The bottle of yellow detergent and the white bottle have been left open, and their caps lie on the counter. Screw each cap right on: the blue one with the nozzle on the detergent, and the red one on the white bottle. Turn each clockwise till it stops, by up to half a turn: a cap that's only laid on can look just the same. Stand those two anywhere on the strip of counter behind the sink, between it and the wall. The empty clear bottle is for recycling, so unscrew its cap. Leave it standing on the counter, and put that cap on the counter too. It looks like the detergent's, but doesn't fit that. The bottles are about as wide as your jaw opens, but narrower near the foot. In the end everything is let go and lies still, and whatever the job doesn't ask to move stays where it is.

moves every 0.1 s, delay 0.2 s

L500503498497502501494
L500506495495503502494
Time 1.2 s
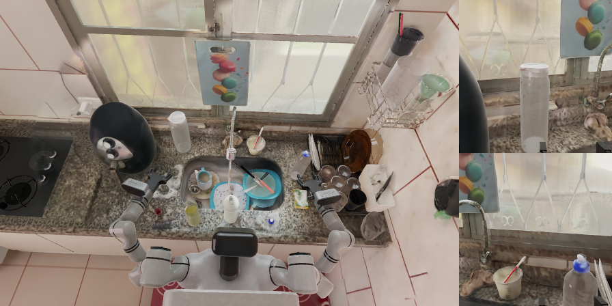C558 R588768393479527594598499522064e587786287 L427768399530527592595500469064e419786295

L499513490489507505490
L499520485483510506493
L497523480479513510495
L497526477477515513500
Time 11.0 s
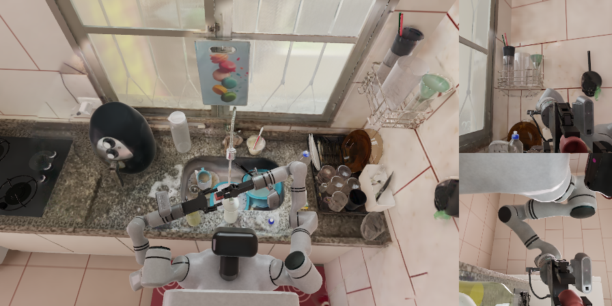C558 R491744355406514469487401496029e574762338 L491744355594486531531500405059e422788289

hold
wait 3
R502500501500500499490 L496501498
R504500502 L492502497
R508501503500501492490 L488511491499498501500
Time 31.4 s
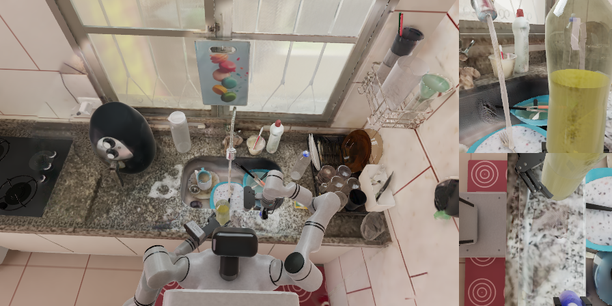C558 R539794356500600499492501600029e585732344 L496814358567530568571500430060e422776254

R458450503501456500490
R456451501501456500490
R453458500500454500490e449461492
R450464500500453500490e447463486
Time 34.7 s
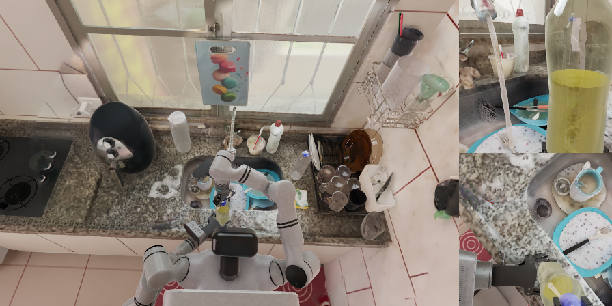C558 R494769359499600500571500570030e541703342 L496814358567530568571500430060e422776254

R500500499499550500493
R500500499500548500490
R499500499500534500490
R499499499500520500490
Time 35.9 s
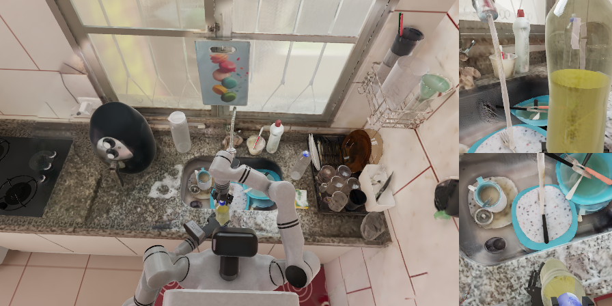C558 R495769359500600500596500471041e542701341 L496814358567530568571500430061e422776255

hold
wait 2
R500496500
R500492500
R504483502 L497500496
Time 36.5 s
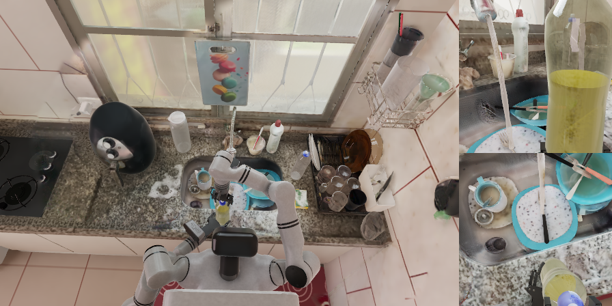C558 R495769359500600500596500471051e541700341 L496814358567530568571500430063e421776255

R508477505501499500500 L494499493
R521476514504499500500 L487497487
R533478520505499499500 L481495482499501500500
R548485529506499498500 L477486483498505500500
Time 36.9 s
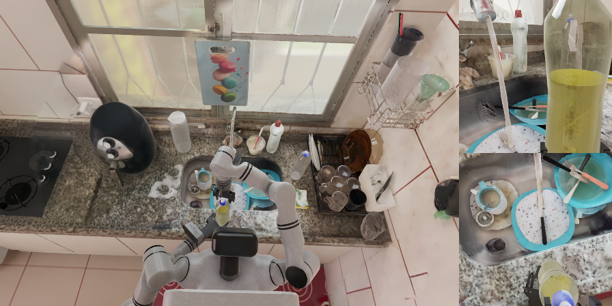C558 R498763361501600501596500472051e543698340 L494813356568530567570501429063e420774253

R556491534507498498500 L477475486498510501500
R561495536508499498500 L482462494499516502500
R560496536508499499500 L486454499499520503500
R560497536508499499500 L490448504500520505488
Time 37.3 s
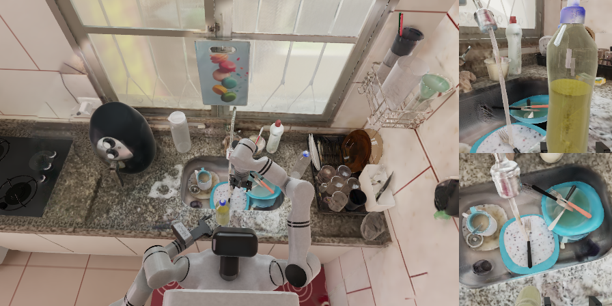C558 R517757372503599510597500477051e557695340 L485805351574532560563498423063e409765253

R561497536508499498500 L493447505500519505488
R561497535508499498500 L500447506500518507493e465464558
R561498534508500499500 L504448507498515508500
R560498534508499499500 L510454508500513508500
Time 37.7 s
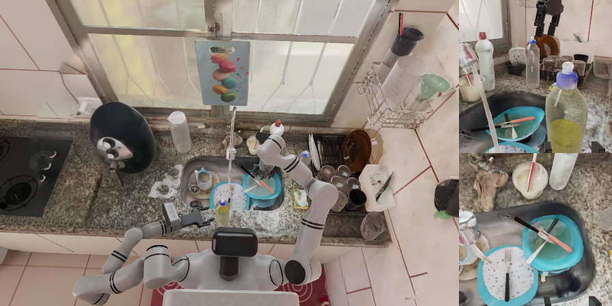C558 R541756386504598521598500481051e575696339 L481783353585537538541498409052e388752274

R560498534508499499500 L513460509500510507500
R560497534509500499500 L511473507500507505500
R561497534509500499500 L508483505501505503500
R558499533508499500500 L504493502
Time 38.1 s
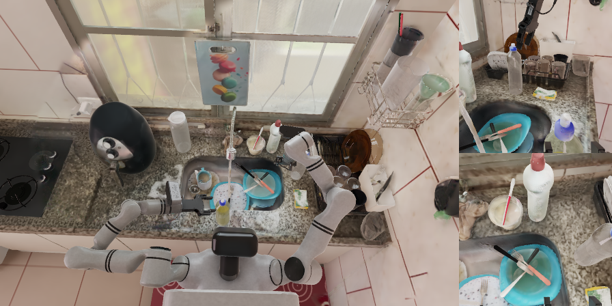C558 R565756400505594532599499486051e588698334 L485765356586545523526499403052e382737296

R556501531507500500500 L502498501
R542505525505500500500
R530509521504500500500
R513510513
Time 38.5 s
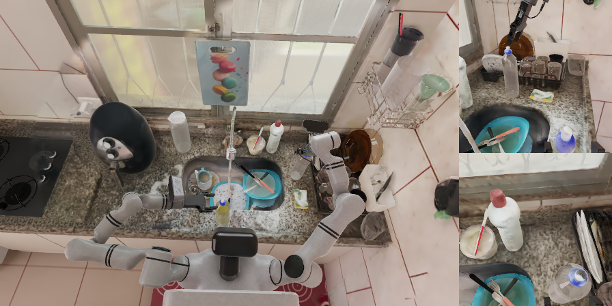C558 R588756414505590543599500488051e595701331 L487762357586547520523500403052e382734301

R506509506
R500505503
R501502501
hold
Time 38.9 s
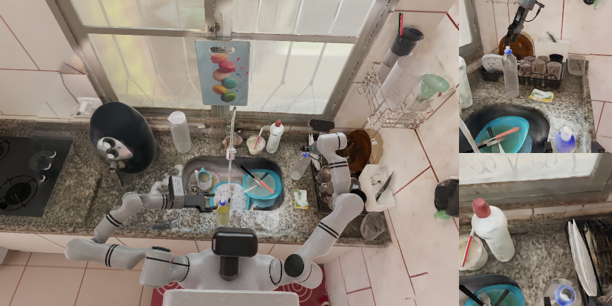C558 R593759418505589545599500489051e596704332 L487762357586547520523500403052e382734301

hold
hold
R501502501 L502502500
R501503501 L505503501
R502508503 L512506501
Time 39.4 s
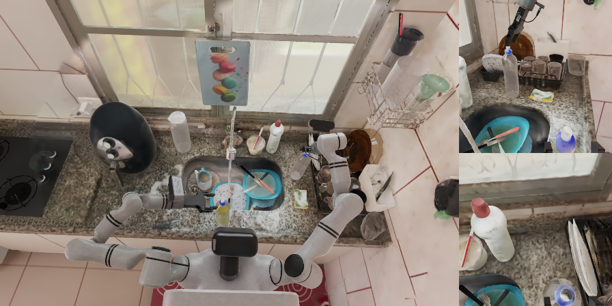C558 R593759419505589545599500489051e596704333 L487762357586547520523500403052e382734301

R502511505 L517508502
R502515505 L518509503
R502516506 L518508504
R502515506 L514505502501501500462
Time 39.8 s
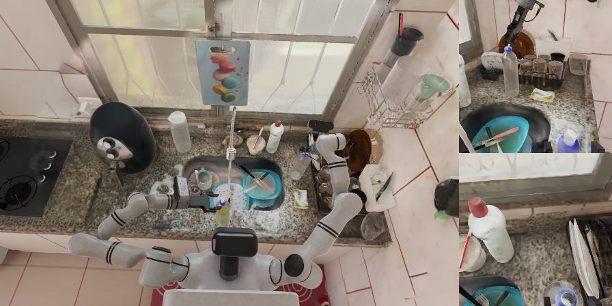C558 R594762420505589545599501489051e596706333 L491765358586547520524499403052e383734305

R501512506 L509503500501501500462
R501508503499500500464 L504501500501500500475
R501506502499500500464 L502501499500500500487
R500503501500500500476 L501501499500500500487
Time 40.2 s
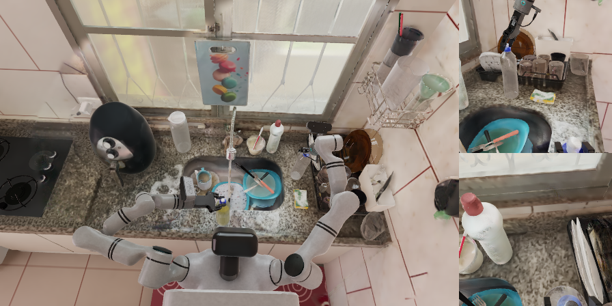C558 R594767423505589545599500489046e595709335 L496767359586547521523500403029e384735310

R499501500500500499486 L500501499500501500487
R500501499500501500486
R501501499500500500486
R501501499
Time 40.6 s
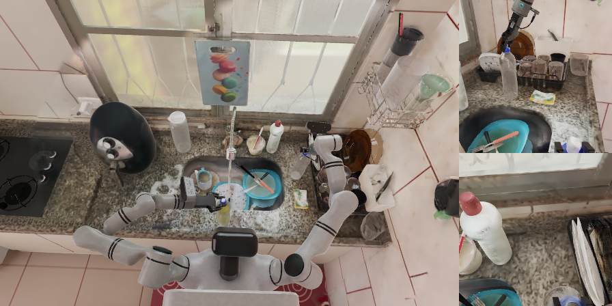C558 R594768423505589545599500489030e595709336 L496767359586546521523500403029e384735310

hold
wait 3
R500497499 L500497500
R499494499 L500493500
R491487494 L498487510500496500490
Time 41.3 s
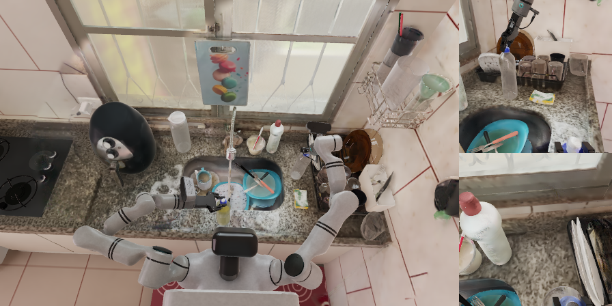C558 R595768423505589545599500489030e595709335 L496767359586547520523500403029e384735310

R483480491501498500490 L496481521501493499490
R469480481501495500490 L493480539503489499490
R461482472501495500490 L490483551501485499490
R457486464500493500490 L487487560502483500490
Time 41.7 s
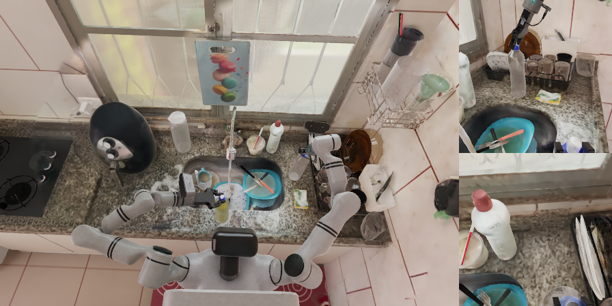C558 R589764419504589545600500490030e596706333 L495764364584548525529499404029e384731311

R458489460501494499490 L486489562503483500490
R458493456501494500490 L486490563503482499490e509491518
R460495455501493500490 L487490563503482499490e511492521
R462497454501494499490e504495492 L488491562504483500490
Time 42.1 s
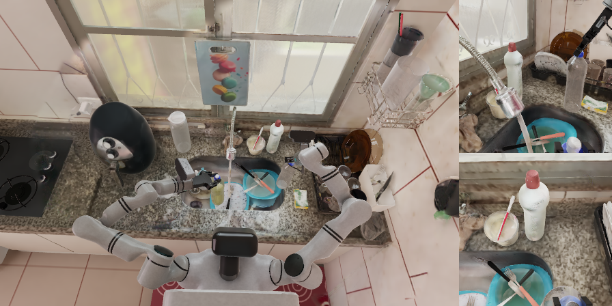C558 R570760403500589545600500499030e600701327 L488762388575549545553498415029e387724317

R460498454501493499490e499496498 L489489562504484500490
R460502455500493499490 L490488562504484500490
R459503454500493500490 L491490561504483499490
R459504456501493500490 L491492560504484500490e525515531
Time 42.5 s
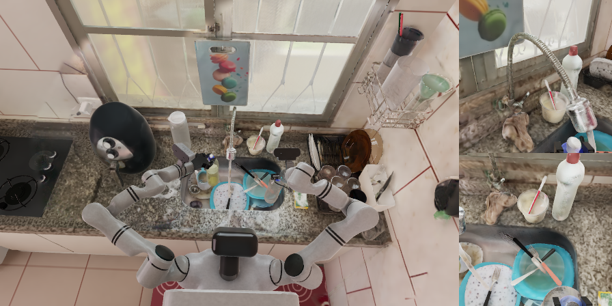C558 R553760383497590544600500507030e601698324 L481762414559549564574498433029e393721326

R461506457501493500490 L491493560503484500490e530518532
R468508467501493500490 L493495559502484499490
R476511477501495500490 L495496558502484499490
R486512488 L495499555501485499490
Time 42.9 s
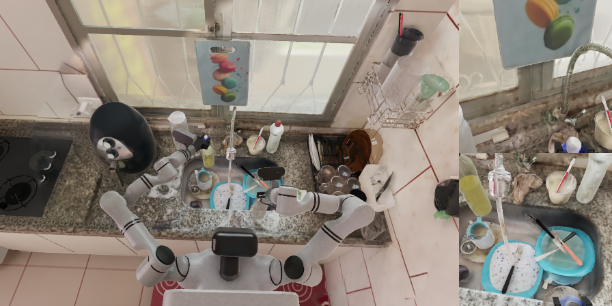C558 R538763365493590544599500514030e596695326 L473761440538548579590500456029e404725338

R493511496 L496501551501486500490
R497507500 L500504538502490500490
R497504500 L505506526502494499490e533511511
R497501501e498505505 L506507513501498499490
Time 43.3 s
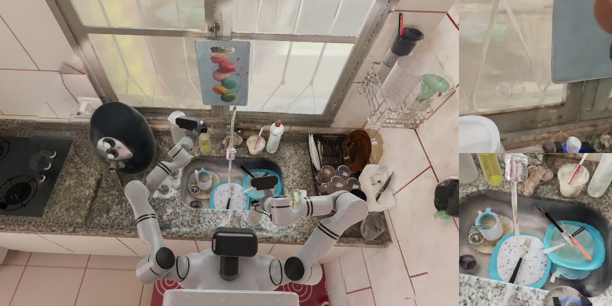C558 R534768361492589544599500517030e592694329 L467764463518548586598500479029e421728349

R498501500e499504504 L506507504
R499501499 L506503502
L502503502
L501502501
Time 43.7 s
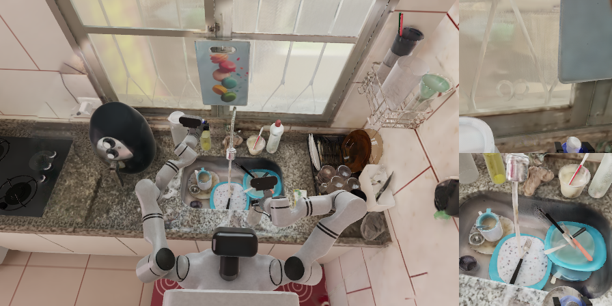C558 R533768361492589545598500517030e592696330 L468767467515548587599501483029e428731351

L501502500
L501502500
L501502500
L501502499
L501502499
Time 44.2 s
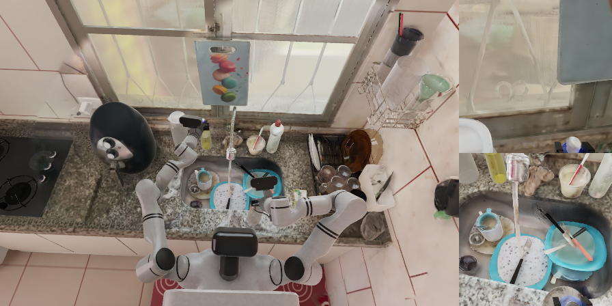C558 R533768361492589545598500517030e592696330 L468767468515547587598500483029e428732351

hold
hold
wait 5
L500502500500499500528
L500502500500499500528
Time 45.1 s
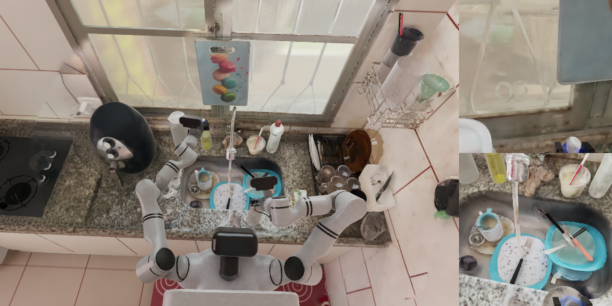C558 R533768361492589545598500517030e592696330 L468767468515547587598500483028e428732351

L501500500500500500520
L501496501
L501496501
L500497501
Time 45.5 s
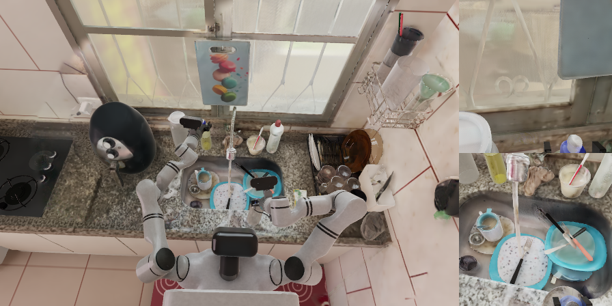C558 R533768361492589545598500517030e592696330 L468769468515548587599500483055e428733351

L500498500
L500499500
hold
L499498496
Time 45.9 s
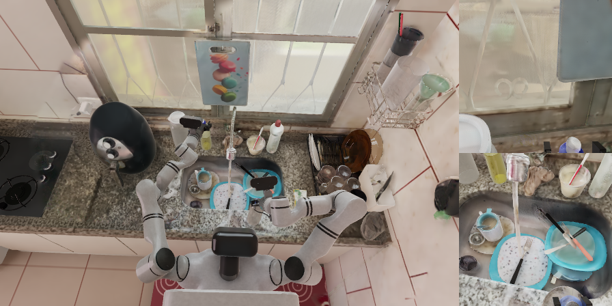C558 R533768361492589545598500517030e592696330 L468768468515547587599500483055e428732351

L498495491
L498494480500502501500
L498495471500503501500
L501504460501506500507
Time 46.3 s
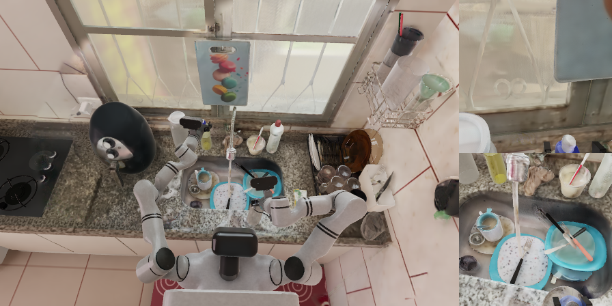C558 R533768361492589545598500517030e592696330 L469767464516547587598499482055e425732350

L506512451502508500507
L510523446501511501506
L515527445502514501500
L518530443502514500500e473536469
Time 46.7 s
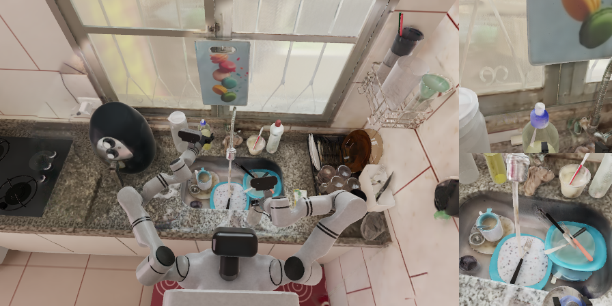C558 R533768361492589545598500517030e592696330 L473769446526545585596499471061e411736343

L519530442501514499500e479539467
L521531442500513498500
L521529443501513498500
L523529441501514498500
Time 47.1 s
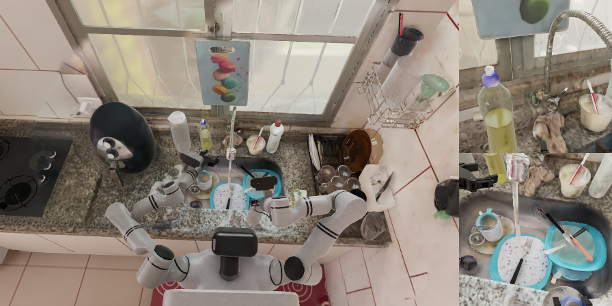C558 R533768361492589545598500517030e592696330 L482779422544542579587501451063e400748331

L523529441501514498500
L525527441501515498500e495529458
L525526441501514497500e498527457
L525526440499513495500
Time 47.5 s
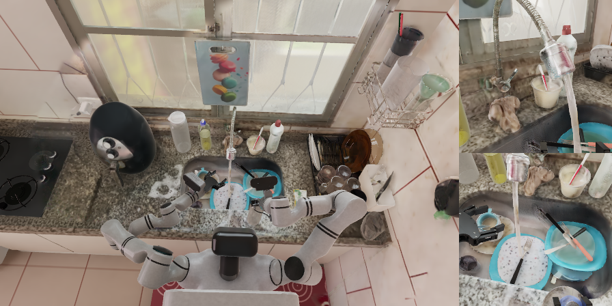C558 R533768361492589545598500517030e592696330 L492790398561539569574502433063e395758316

L524525439501514497500
L524523441501514497500e500511469
L524524441500514497500e502509474
L521522447498511495500
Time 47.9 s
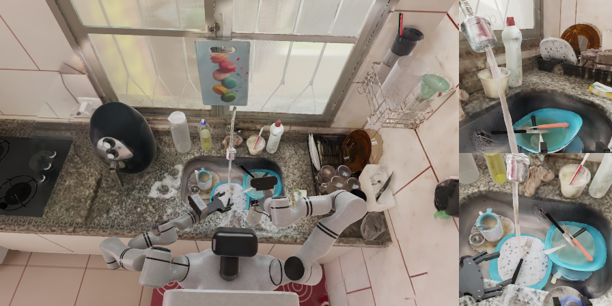C558 R533768361492589545598500517030e592696330 L502801373576535555558502419063e394765302

L519518453499510496500
L513512468500507498500
L508507480500505499500
L504503491
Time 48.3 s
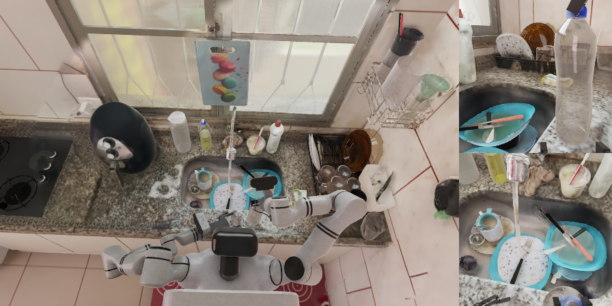C558 R533768361492589545598500517030e592696330 L510810352585532542544500410063e395768296

L502500497
hold
hold
L505501501
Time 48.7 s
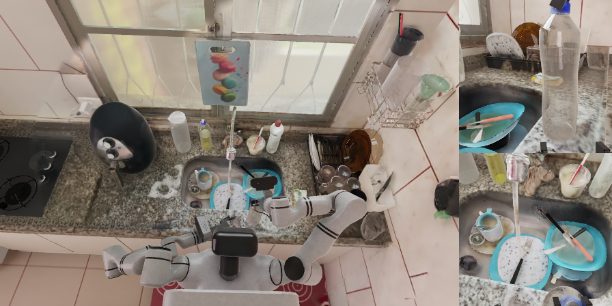C558 R533768361492589545598500517030e592696330 L512811349587531539541500409063e395768296

L509501503
L519502509
L527503513
L532501513
L532501513
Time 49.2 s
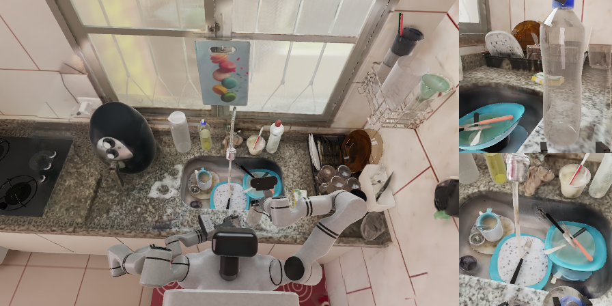C558 R533768361492589545598500517030e592696330 L517812351586532539541500409063e399772298

L527501511
L523500509e522514504
L519500507e519512502
L517500505497499498500
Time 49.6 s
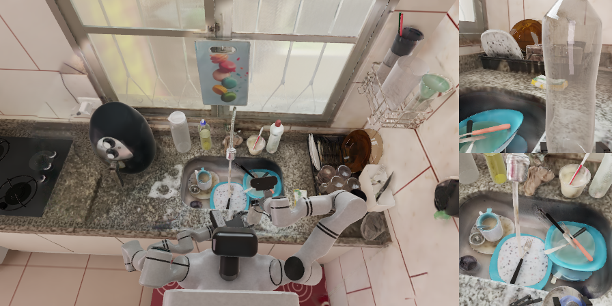C558 R533768361492589545598500517030e592696330 L528813356587532539541501409063e409779303

L512501504
L508500502
L504500501500500500481
L502500501500500500481
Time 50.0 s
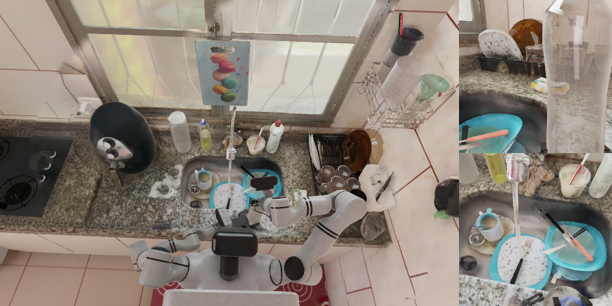C558 R533768361492589545598500517030e592696330 L534814358587531539541500409063e414782304

L502500500500500499485
L501500500500500499486
L501500500500500500486
hold
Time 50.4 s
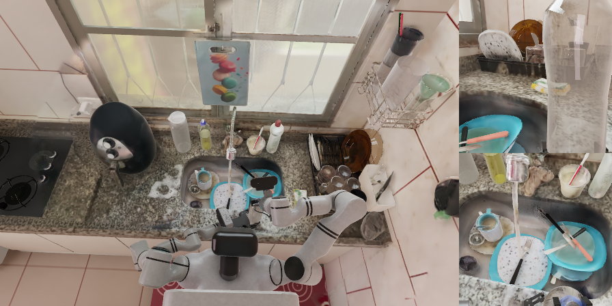C558 R533768361492589545598500517030e592696330 L535814359587531539541500409059e415783304

hold
hold
hold
hold
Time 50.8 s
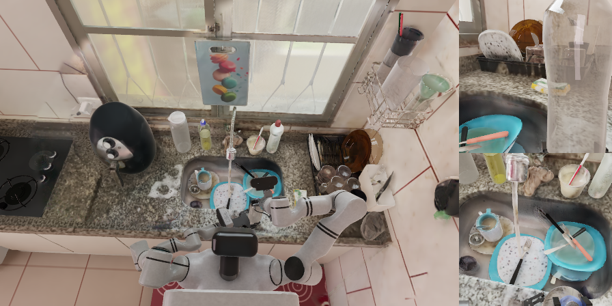C558 R533768361492589545598500517030e593696330 L535814359587531539541500409059e415783304

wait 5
R499501499500494500490
R499501499500489500490
R498501499499479501490
R498501499499470501490
R500501499499469502490
R501501499498468501490
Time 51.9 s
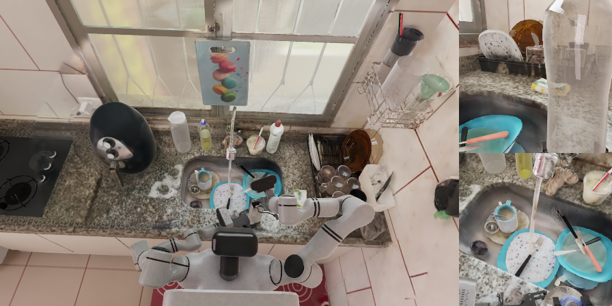C558 R533768361482589542590498544030e599700326 L535814359587531539541500409059e416783304

R501502499498468501490e517533497
R501502500498468501490e508534505
R501502500498467501490
R501501499498467501490
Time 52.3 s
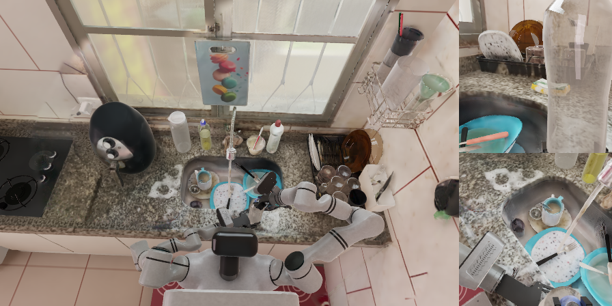C558 R532768360463589527556498583030e609711322 L535814359587531539541500409059e416783304

R501500499498468500490
R501499499499467500490
R500497499499469500490
R500496499499471499490
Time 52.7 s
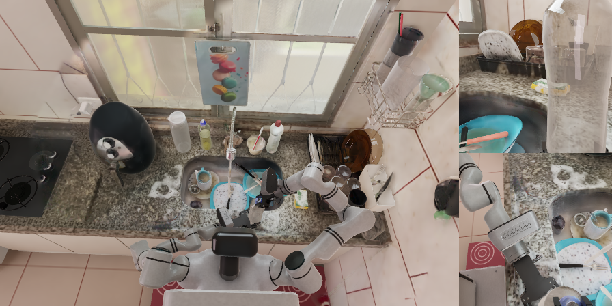C558 R532768360454589504507499600030e606719328 L535814359587531539541500409059e416783304

R500489499499480499490
R500482499499489499490
R500484500501494500490
R500488501
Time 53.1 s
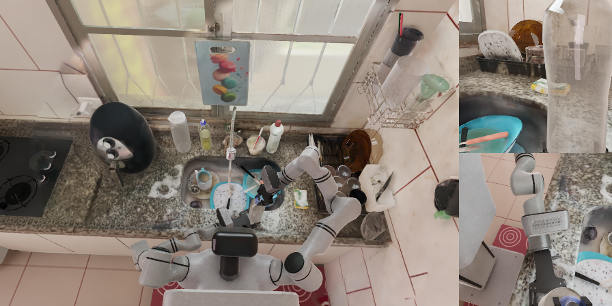C558 R533765359456589487472501596030e598719336 L535814359587531539541500409059e416783304

R501493501
R500496501
R501499501
R501499501
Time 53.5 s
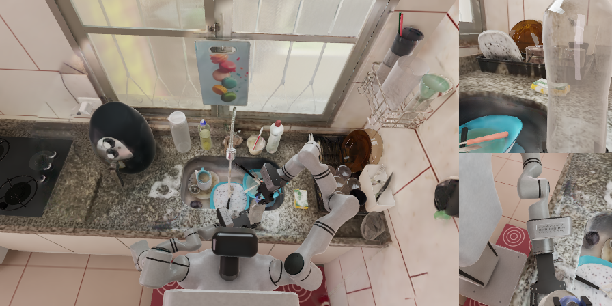C558 R532761359457589485468500595030e595717338 L535814359587531539541500409059e416783304

R501499501
R501499501
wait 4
R508499500500501500490 L500500500500500500514
R515499499 L500500500500500500506
R531507497499503500490
R542514495499504500490
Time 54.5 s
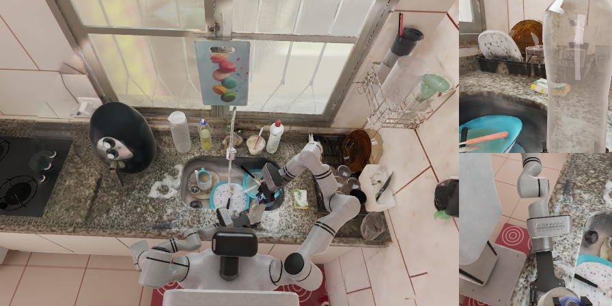C558 R534760359457589486469499595030e597717336 L535814359587531539541500409061e415783304

R547530493499506499490e535510468 L497499499
R545542493499506499490e535515464 L494499498
R535556495499507500490 L488499494
R524564496499507500490 L483498492
